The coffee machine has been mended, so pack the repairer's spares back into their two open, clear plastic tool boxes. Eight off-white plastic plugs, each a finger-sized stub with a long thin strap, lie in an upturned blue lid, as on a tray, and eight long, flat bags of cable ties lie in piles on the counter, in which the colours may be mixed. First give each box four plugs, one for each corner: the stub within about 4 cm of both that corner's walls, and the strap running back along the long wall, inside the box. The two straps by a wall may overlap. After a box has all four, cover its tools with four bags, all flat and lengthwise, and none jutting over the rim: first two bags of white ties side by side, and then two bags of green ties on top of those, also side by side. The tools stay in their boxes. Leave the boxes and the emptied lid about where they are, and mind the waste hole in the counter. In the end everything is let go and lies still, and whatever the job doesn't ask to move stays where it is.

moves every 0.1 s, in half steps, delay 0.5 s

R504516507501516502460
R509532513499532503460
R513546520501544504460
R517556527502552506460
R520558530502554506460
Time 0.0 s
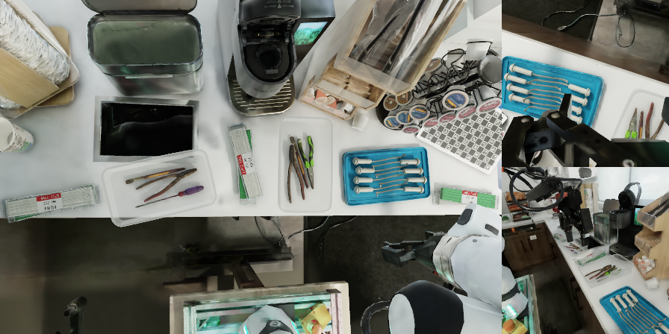C580 R608651222518598500405517475088e556580110

R521558532502556506468
R521554532503556505478
R521552532503558505488
R522550534503558505500
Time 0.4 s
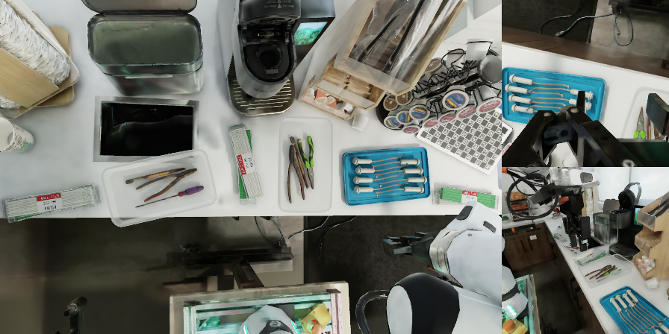C580 R609654223516599498402516488059e556579113

R522548534503558505500
R523548535503556505500
R523548535504556502500
R523548535504558502500
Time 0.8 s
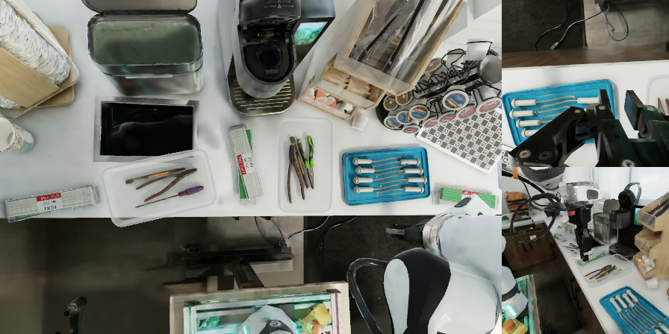C580 R611663226512599494402513514022e556576121

R523548535504558502500
R523548535505558504500
R524550537505556504500
R524550537504556502500
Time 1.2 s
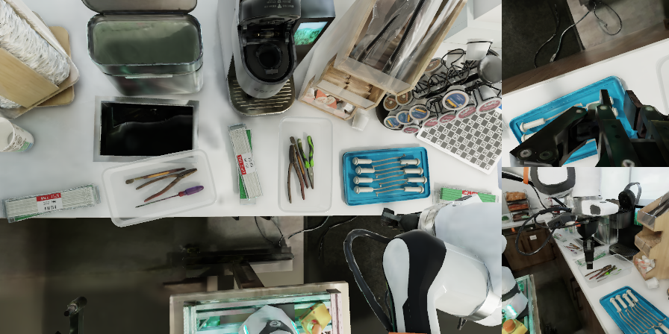C580 R612671229508599493409510541021e557575129

R526550536504558502500
R526550536504558502500
R526550536506558501500
R526550536506556501500
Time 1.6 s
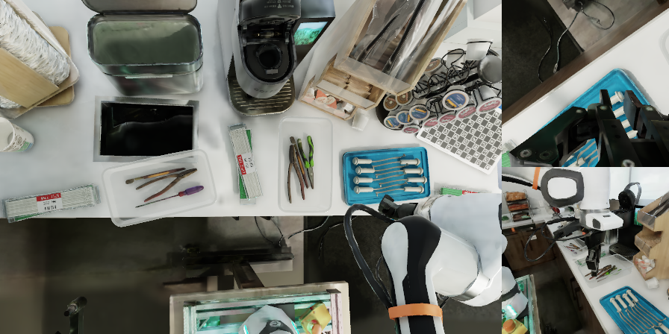C580 R614679233505600493424508564021e559574137

R526550536506556501500
R526550536506556501500
R526550536506558501500
R526550536504558499500
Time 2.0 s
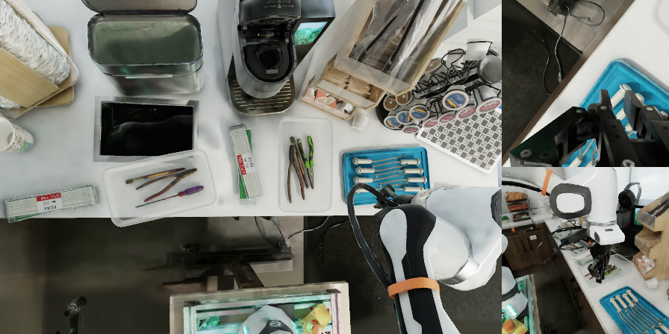C580 R617688237502600495447505585021e561575145

R526548533504554499500
R523536528503542501500
R521530525503528501500
R520524523503518501500
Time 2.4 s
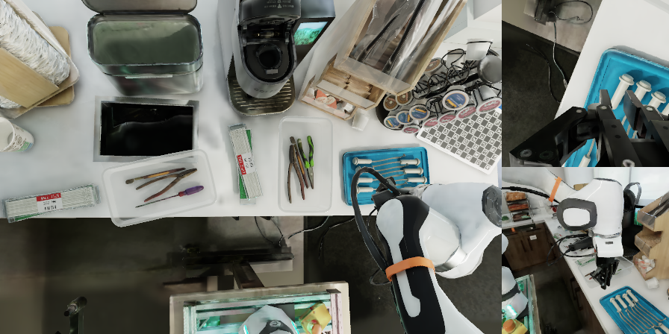C580 R619695240500600497468503595021e563575151

R519520521502514499500
R518518520502512499500
R518516520500510500500
R515516519501508502500
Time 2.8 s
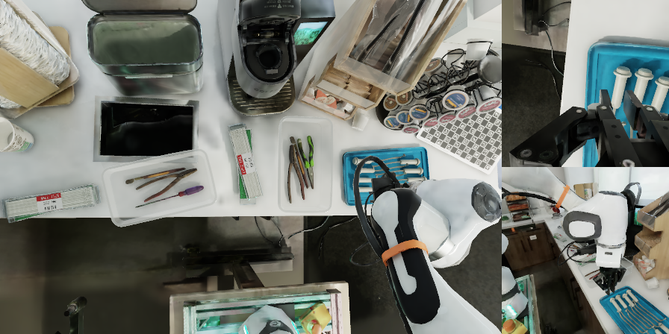C580 R621702244500600499491501600021e565577158

R516516521501508502500
R516514518502508499500
R514510515502506499500
R512506511
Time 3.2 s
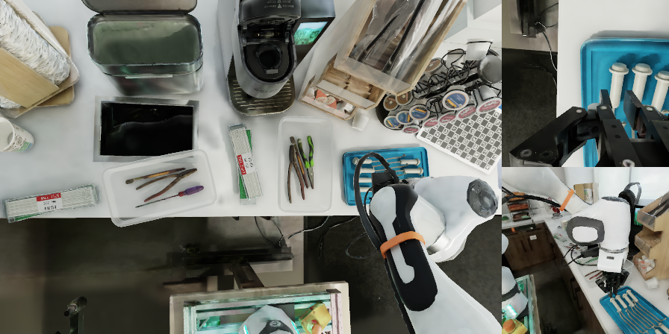C580 R622705246500600499496501600021e566578161

R508502509
R508500509
R508498509
R507500507
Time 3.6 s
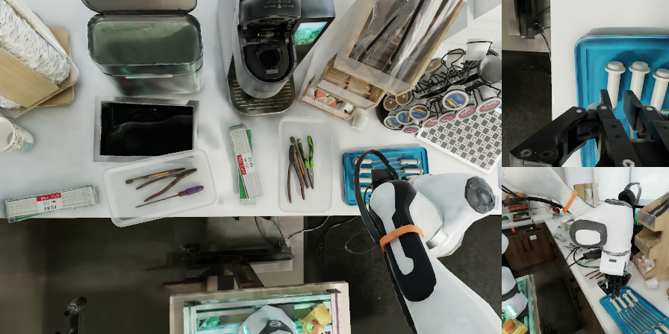C580 R623707247500600500498500600021e567579164

R505500504
hold
hold
hold
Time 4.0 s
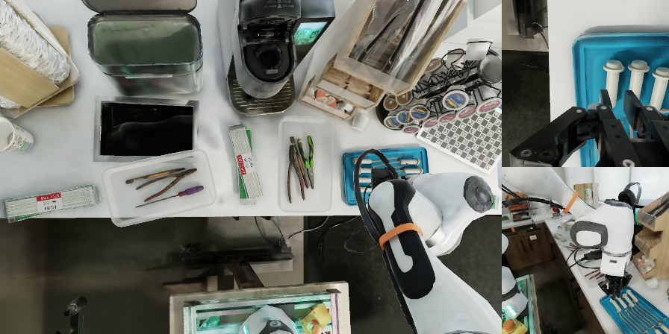C580 R624707248500600500499500600021e567579164

hold
hold
R499520498
R496536498500496500500
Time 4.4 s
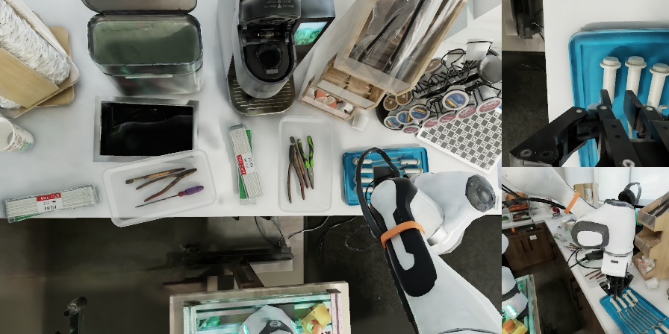C580 R625707248500600500501500600021e568579165

R498538497
R495542496
R492540495501494502500
R492534495501492502500
R492528495501492502500
R492524495500492500500
R491522497500494500500
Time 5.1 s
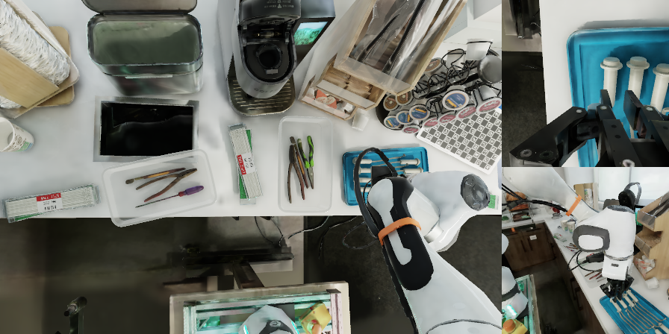C580 R625711249501600500501500600021e568580167

R491516497501494502500
R491518497501494502500
R491518497503494501500
R492514498503494501500
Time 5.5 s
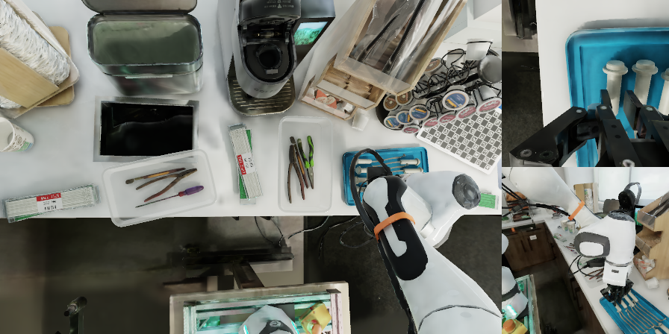C580 R625716249500600500501500600021e569582171

R491510497503494501500
R489506498501494502500
R491504497501494502500
R491502497501494502500
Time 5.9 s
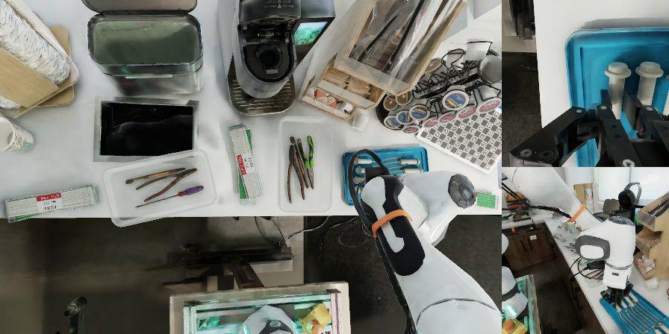C580 R625718248500600499501501600021e570583172

R491502497501494502500
R491502497
R493500497500496500479
R498498497502498499479
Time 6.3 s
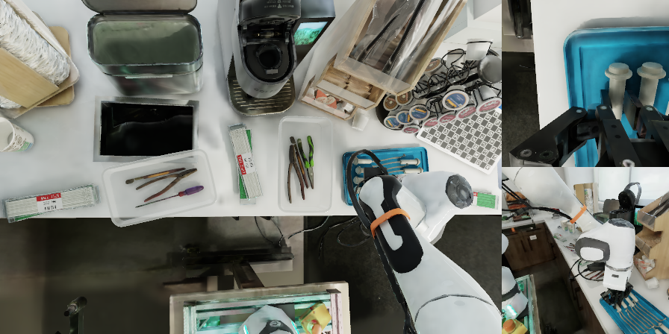C580 R625720249500600500501500600021e570583173

R498496497502500499483
R499496496500500500485
R499496496500500500485
R498496497500500500485
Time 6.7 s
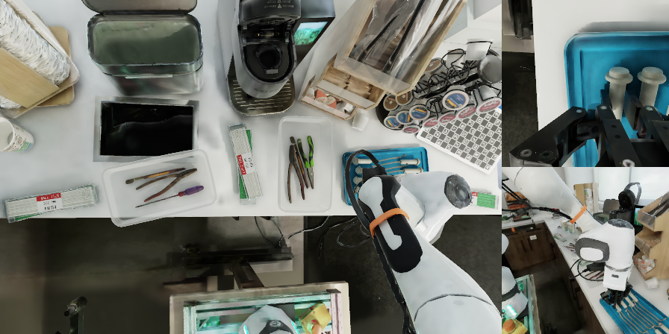C580 R624720248500600500499500600019e570583173

R498496497
R499496498
hold
hold
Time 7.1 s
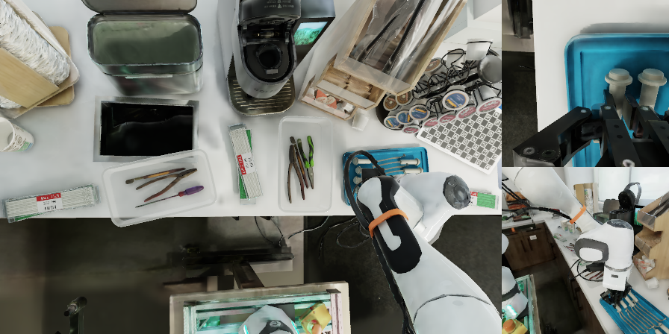C580 R624720248500600500498500600015e570583173

hold
hold
hold
hold
R500484488
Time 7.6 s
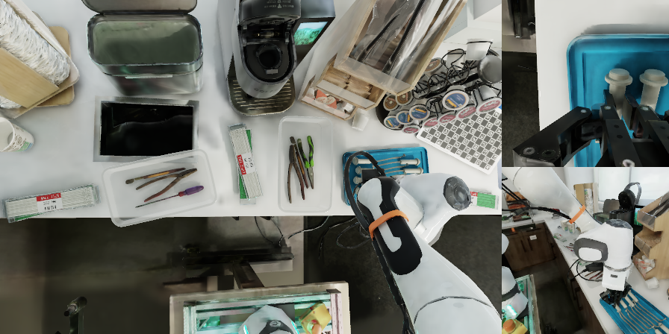C580 R624720248500600500498500600015e570582172

R499468479
R493444478497490499490
R486424478493482500490
R479418483491468501490
R474420486488460500490
R466432491487454499490
R460440497486450497490
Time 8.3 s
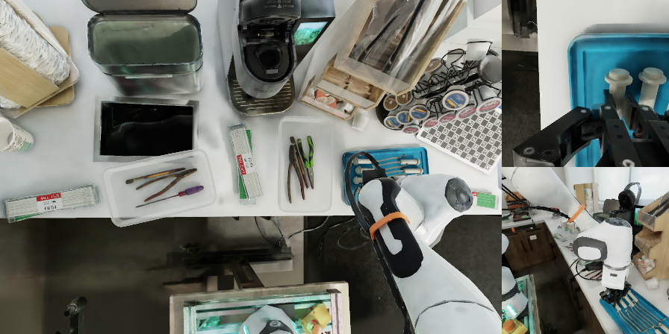C580 R624717247501600501497499600015e569581169

R451452501486448497490
R446458502486448497490
R443468501485448495490
R440474499487448494490
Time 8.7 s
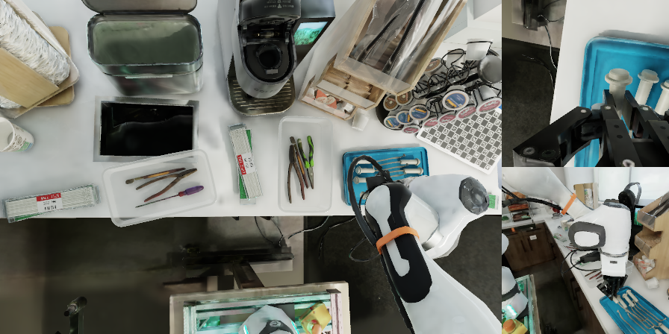C580 R622707245501600498482503598015e567578163

R436484497487448494490
R434490493488448493490
R434494493487448492490
R434496493487448492490
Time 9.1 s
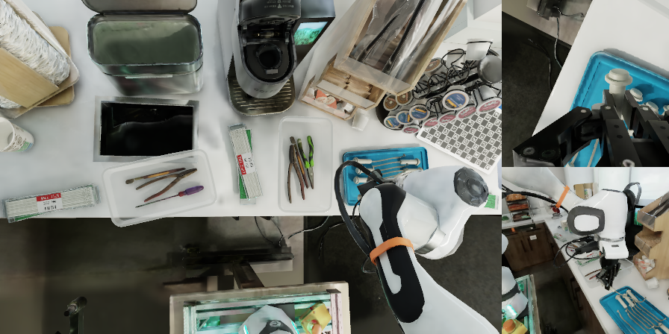C580 R615700245504600493457508590015e564577158

R434496493489448490490
R434496493489448490490
R438496493492450491490
R445494493493456493490
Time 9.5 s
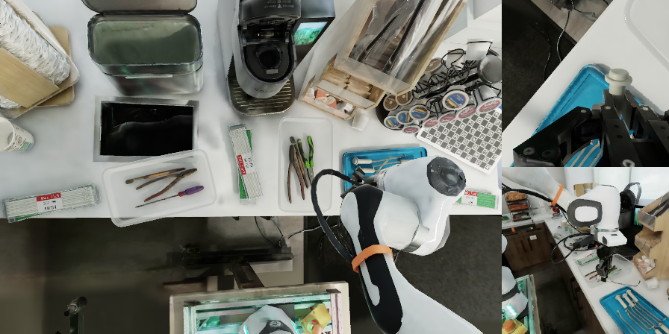C580 R606698246511599490435515575015e561576155

R455494493495462492490
R472496497497476495490
R477496498498480497490
R479498501498482497490
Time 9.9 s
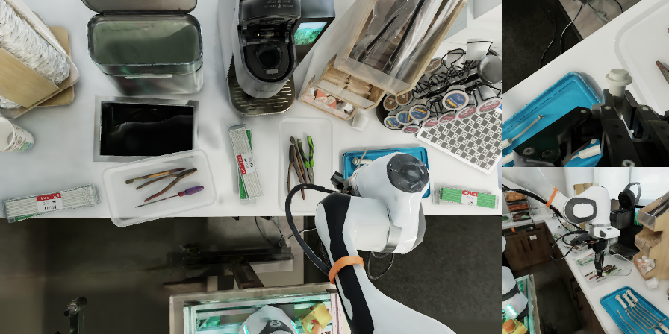C580 R596698246518598489419522554015e559575152

R479498501499482496490
R476498504499482496490
R476500504499482496490
R477500505501482497490
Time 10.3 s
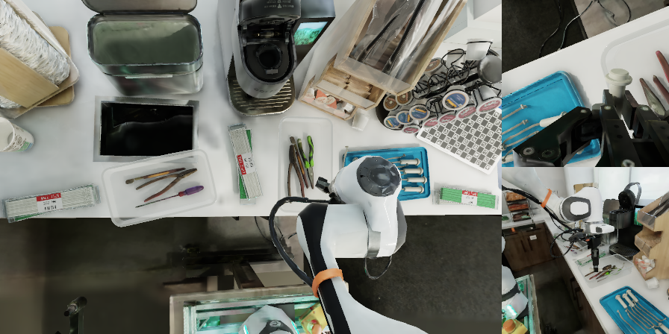C580 R589697245524597490411526538015e557575149

R480500506501486497490
R487500506502490499490
R493498507502494499490
R495498508
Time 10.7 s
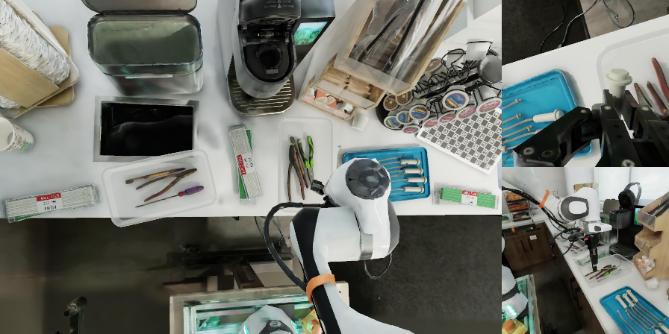C580 R587697244526596490409528531015e556574148

R495498508
R495500508
R496500505
R498500504
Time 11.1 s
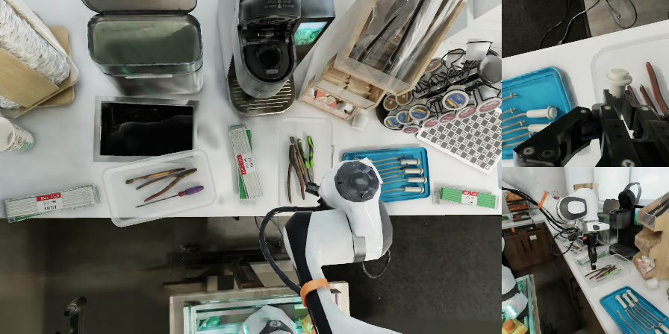C580 R585697244528596492408529525015e556574147

hold
hold
hold
hold
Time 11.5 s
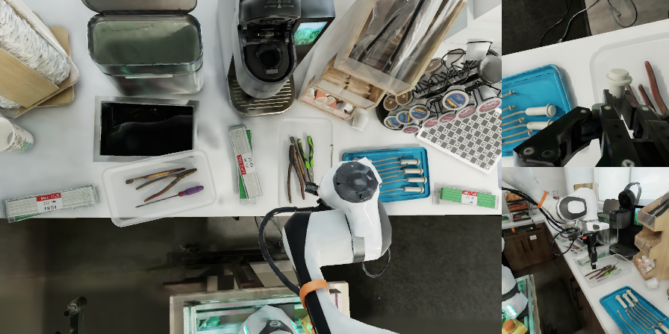C580 R584697245528596492407529524015e556574147

hold
hold
hold
R503530498
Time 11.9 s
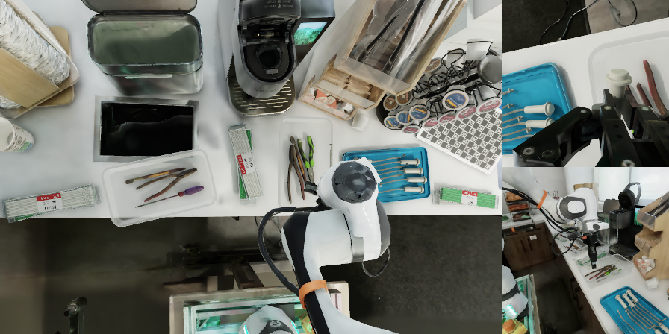C580 R584697245528596493407529524015e556574147

R506556494500498500490
R506556494
R506566494
R506562498
R506560501499502498490
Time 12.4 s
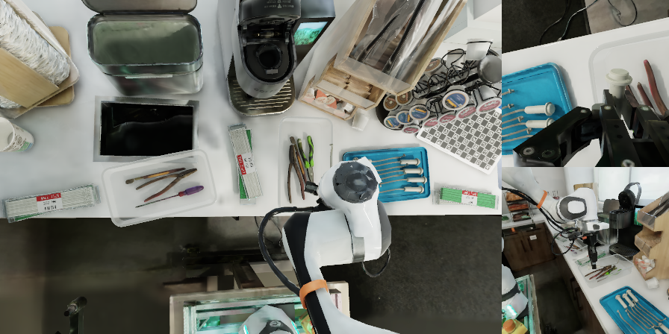C580 R584697245528596493407529524015e556574147

R506546501
R507540503
R507536503
R508534505
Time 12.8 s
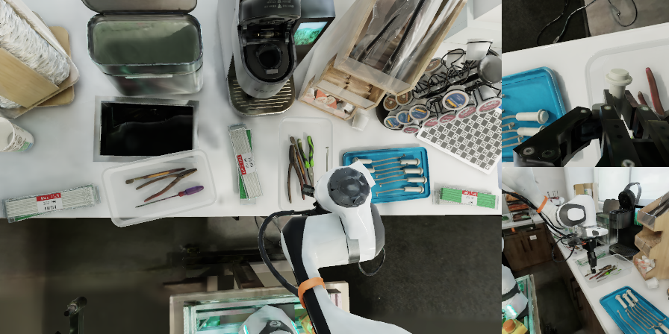C580 R584704244528596494407529521015e556575150

R507534503
R507526503
R507526503
R508526502
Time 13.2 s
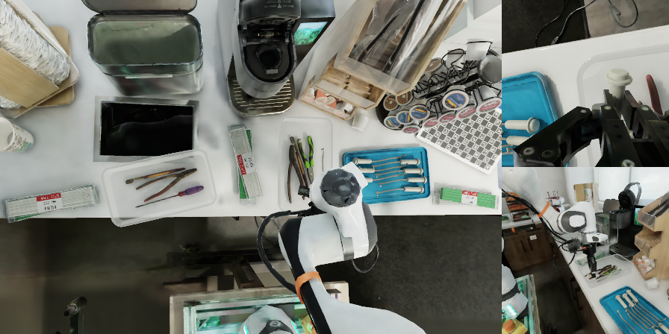C580 R584710243528596494407529521015e557575154

R508528502
R508526502
R508520502
R508514502
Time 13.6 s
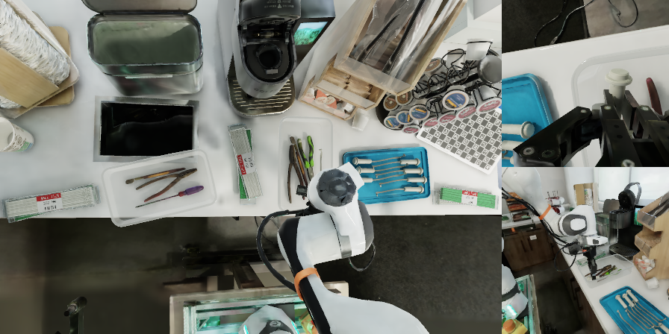C580 R584713243528596494407529520015e557576157

R508510502
R509508503
R509508503
R507508503
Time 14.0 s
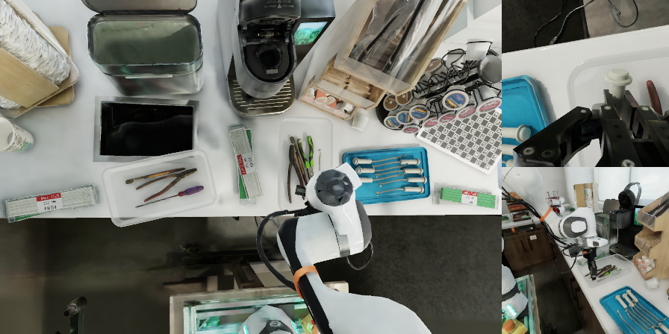C580 R584716243528596494407529520015e557576159

R502506503
R499504506
R497500507
R497498507
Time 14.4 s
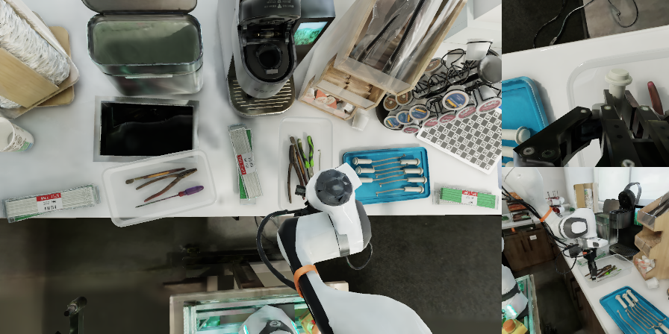C580 R584716243528596494407529521015e558576159

R499498503
hold
hold
hold
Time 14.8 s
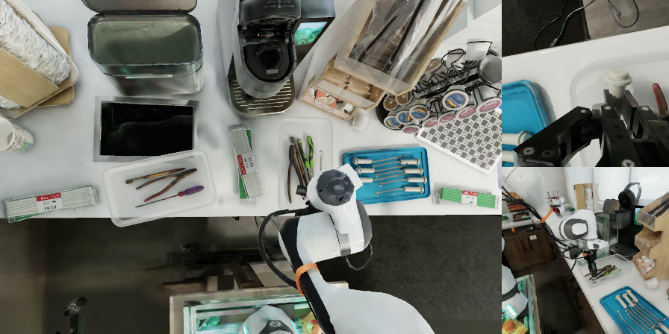C580 R585717243528596493407529522015e558577160

hold
hold
R499498498500500500514
R499498498500500500507
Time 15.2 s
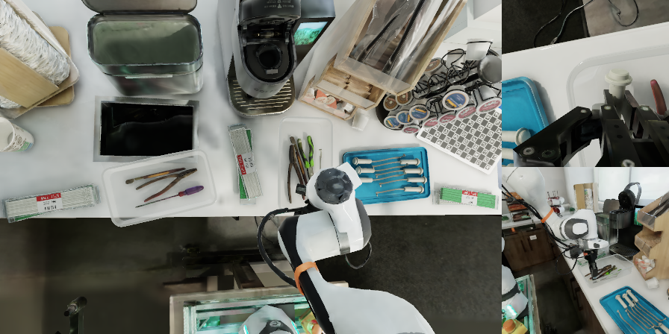C580 R585717244529596493407529522015e558577161

R499498498500500500507
R501498497
hold
hold
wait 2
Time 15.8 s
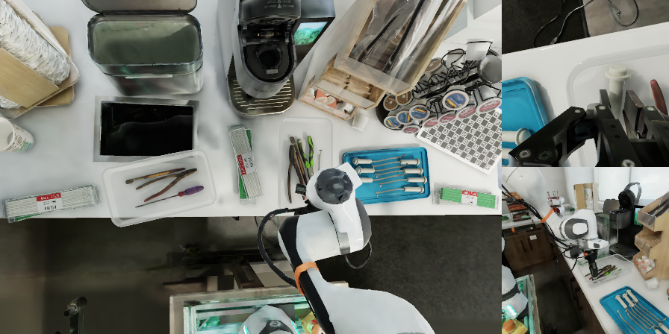C580 R585717244529596493407529522022e558577161

hold
R502456499501504502500
R502412499501508502500
R524392501506522506500
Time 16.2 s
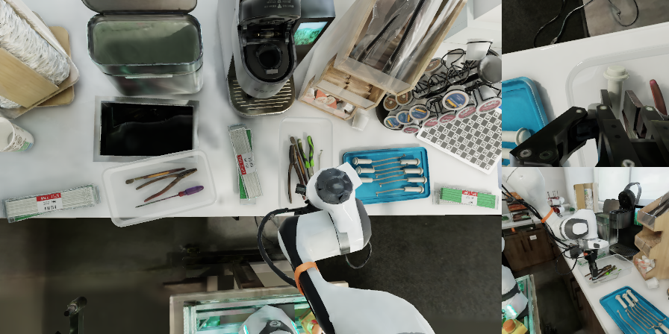C580 R585717244529596493407529522021e558577160

R542390502510530508500
R564420499511536510500
R582452497511536510500
R588482500511538510500
R589498504509538511500
